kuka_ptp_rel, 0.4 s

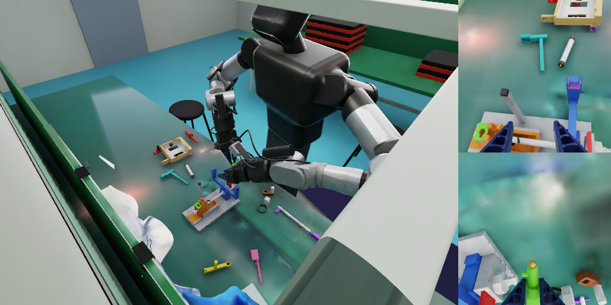R joints -23 -49 41 -134 -52 80 72, 213 -74 106, 2 33 -95, -99 10 1, 13. L joints -33 73 -57 -130 42 17 85, 329 42 200, 39 -78 -50, -92 -36 -15, 36. Camera 644 618 871, -39 -65 -65, -86 51 0

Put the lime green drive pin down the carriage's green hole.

R: PTP_REL {A1 -3.49, A2 -0.24, A3 -5.41, A4 2.90, A5 -9.80, A6 -2.53, A7 -4.88}
R: GRIP(0.0)
L: PTP_REL {A1 -14.30, A2 2.79, A3 -18.92, A4 8.30, A5 8.02, A6 -20.81, A7 4.49}
L: GRIP(36.3)
